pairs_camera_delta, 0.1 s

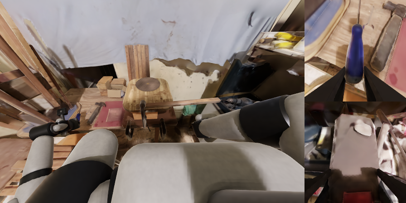R 668 145 505, 70 42 58, 17 69 -71, 73. L -523 153 584, -30 10 95, 90 -31 31, 31. Base. Camera 585, 0 -71 -71

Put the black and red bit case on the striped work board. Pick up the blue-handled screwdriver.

R: position x=+8 y=-6 z=-1 rotation rx=+0.2 ry=-2.4 rz=-1.6 grip=-41 | L: position x=+3 y=+0 z=+1 rotation rx=-0.1 ry=+0.5 rz=-0.4 grip=-31 | base forward=+0 left=+0 turn_left=+0.0
